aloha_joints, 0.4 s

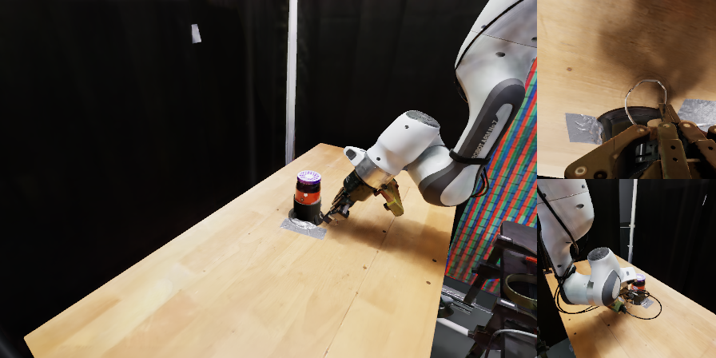R joints 4 34 -3 -131 -41 198 21, 599 105 22, 46 18 -87, -37 93 -1, 1. Camera 350 671 473, 56 -68 -48, -77 -63 0
[0.064, 0.592, -0.059, -2.281, -0.710, 3.457, 0.368, 0.01]

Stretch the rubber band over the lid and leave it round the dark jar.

[0.066, 0.589, -0.063, -2.284, -0.717, 3.469, 0.381, 0.00]
